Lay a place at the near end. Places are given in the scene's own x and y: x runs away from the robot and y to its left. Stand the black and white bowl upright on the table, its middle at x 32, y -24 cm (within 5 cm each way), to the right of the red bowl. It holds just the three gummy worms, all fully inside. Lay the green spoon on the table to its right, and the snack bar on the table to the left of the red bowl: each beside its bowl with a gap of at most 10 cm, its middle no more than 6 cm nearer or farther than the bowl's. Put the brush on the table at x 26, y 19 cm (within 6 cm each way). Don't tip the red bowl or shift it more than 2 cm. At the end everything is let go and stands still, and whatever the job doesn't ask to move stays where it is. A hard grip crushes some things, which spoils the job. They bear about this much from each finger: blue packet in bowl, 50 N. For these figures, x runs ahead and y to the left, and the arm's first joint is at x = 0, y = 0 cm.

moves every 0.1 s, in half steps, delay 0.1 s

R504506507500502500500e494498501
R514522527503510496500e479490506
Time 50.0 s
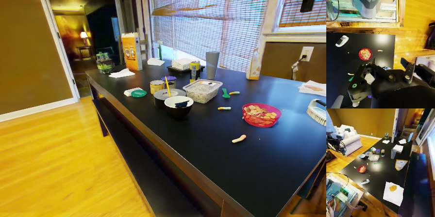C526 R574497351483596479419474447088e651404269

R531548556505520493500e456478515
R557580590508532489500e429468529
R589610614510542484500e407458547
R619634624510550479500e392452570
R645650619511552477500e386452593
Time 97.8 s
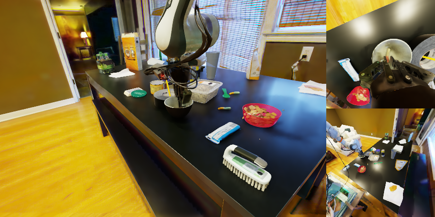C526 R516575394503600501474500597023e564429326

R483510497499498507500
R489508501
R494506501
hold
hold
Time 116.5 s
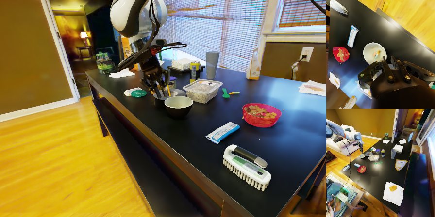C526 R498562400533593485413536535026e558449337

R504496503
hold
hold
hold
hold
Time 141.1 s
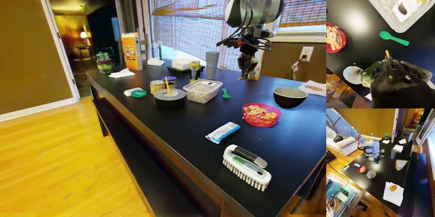C526 R598561437501600498490502600009e591420347

R561492434504462503491
R562488428504460504491
R564484427505458506491
R562484428505460506491
R563486426505458506491
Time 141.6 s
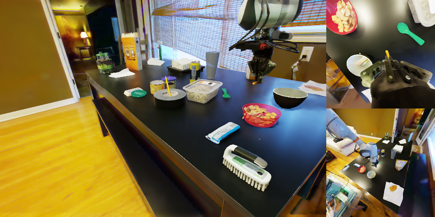C526 R610562424502600498469503595009e597415344

R561486425505458506491
R556486429505458506491
R558488428507456505491
R556490429507456505491
R552492438506460504491
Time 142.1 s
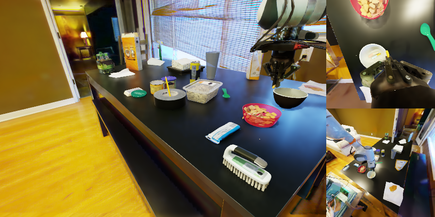C526 R621563410502600497448503585009e604409341

R537508457506470504491
R521520476506480504491
R512530492508488503491
R511534499508492503491
R513528504507494501491
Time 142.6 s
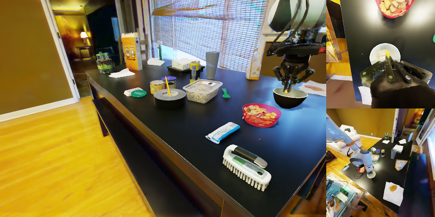C526 R624566403500600498438502578009e608408340

R515528508506496499491
R514526511506496499491
R513526513
R514526515
R515524517
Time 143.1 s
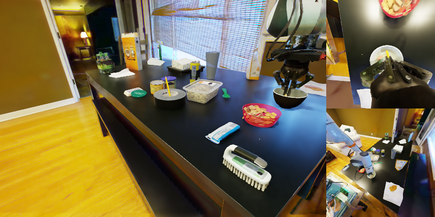C526 R625570402499600498437501578009e609410343

R514522520
R513522521
R513518521
R514514520
R514510520504500498514
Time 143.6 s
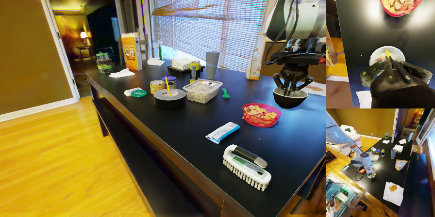C526 R625572402499600498437501578009e608411345

R514508520504500500511
R513506518504500500511
R513506518
R512506514
R507506510
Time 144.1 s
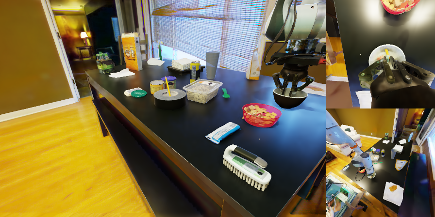C526 R626573403499600499437500578020e609412346

R503504505
hold
hold
hold
hold
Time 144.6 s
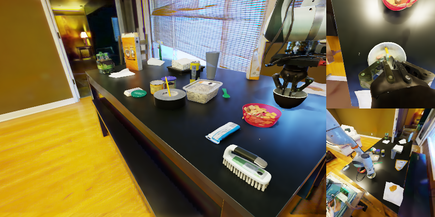C526 R626574404500600500437500577020e609412346

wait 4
R499474498500494500500
R499452498498490501500
R490420512495480503500
R475394517490472507500
R454412532488474508505
R439440549488478508505
R435472558488482506500
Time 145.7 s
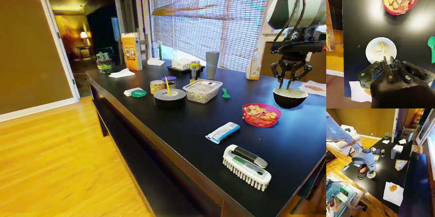C526 R622561411497600499425498566025e609408341

R455496540487486502500
R458510546488484499500
R457518553487482497500
R449520564486478498500
R464518552487482497500
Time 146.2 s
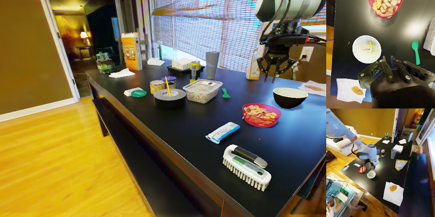C526 R612559421493600495419498559025e607410343

R464520556487482497506
R464520558487480497506
R456520569486478498505
R469516554487484497500
R469518558487482497500
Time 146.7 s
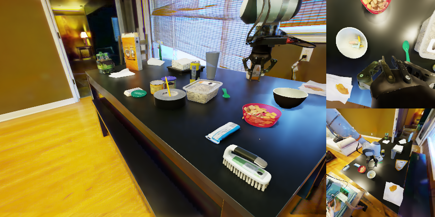C526 R603561433493599491414498551031e603417350

R465520560487480497500
R458518568486478498500
R470516556487484497500
R467518559487482497506
R466520562487480497506
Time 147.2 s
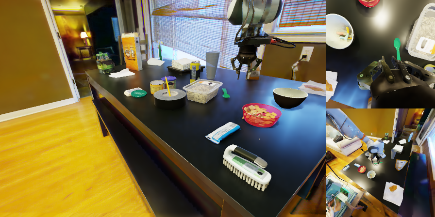C526 R595562443491599487409498542033e600425357

R462520566487478497505
R472518555489484496500
R477520547490486494500
R482518540490486494500
R484516535490486494500
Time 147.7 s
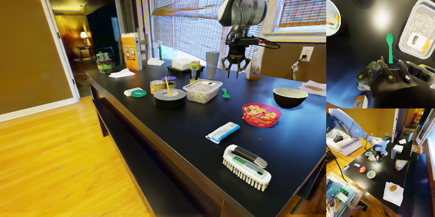C526 R587563453491598484406497534038e599434363

R485514532490488494500
R491512527490490494500
R497512517492492493500
R500512513492492493500
R500510509492492493500
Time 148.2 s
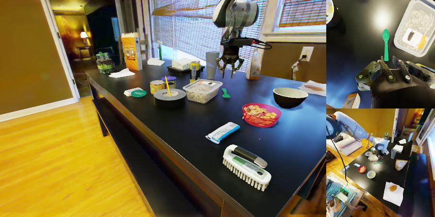C526 R584564459491598482404497529038e599440367

R498510510493492495500
R498508510493494495500
R498510510492494493500
R502508504492494493500
R504510500494496492500
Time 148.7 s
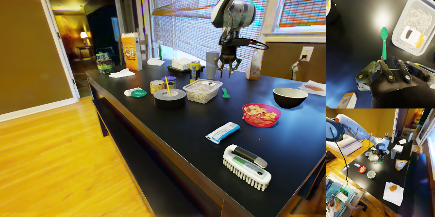C526 R582565462490598481404496527038e599444368

R507510496494496492500
R510508493494496492500
R510506493494496492500
R509506491494496492500
R508506494495498494500
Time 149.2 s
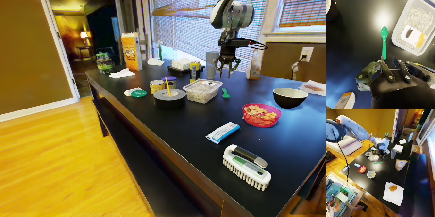C526 R582565462492598480403497525038e599445369

R504504496497500495500
hold
hold
hold
hold
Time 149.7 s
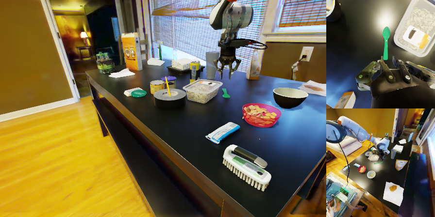C526 R583566461494597478403500524038e599446369

hold
hold
hold
R499518494
R498538487
R497562481
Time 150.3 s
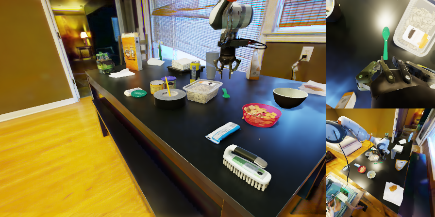C526 R583567461494597478403500525038e598447370

R498582479
R498578483
R498568487
R499546494
R496530497505502502500
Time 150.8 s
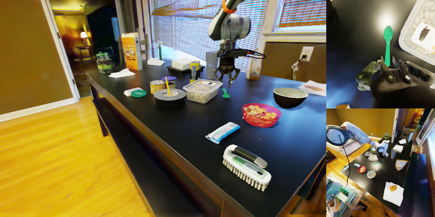C526 R582579457496597476403502524038e598451371

R498518501504502504500
R496512502504502504500
R497510504506502504500
R497508504506502504500
R497508504506502504500
